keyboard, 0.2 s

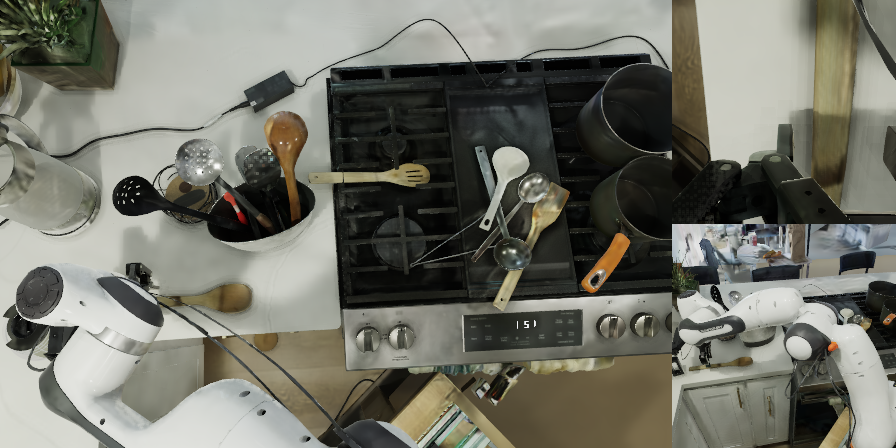R -377 897 34, 0 100 0, -5 0 100, 50. Camera 942, 0 98 22, 100 0 0

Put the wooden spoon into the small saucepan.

> f5 w1 x1
